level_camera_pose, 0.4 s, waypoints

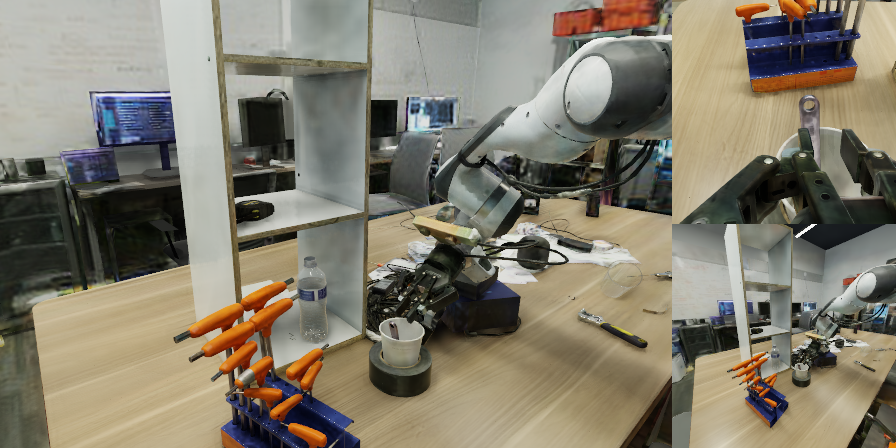R 135 395 709, -65 50 -57, -65 1 76, 28. Camera 543, 0 29 96, 100 0 0
R534599427435550443435501576028

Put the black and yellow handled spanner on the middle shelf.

R552591438432561459450504587028
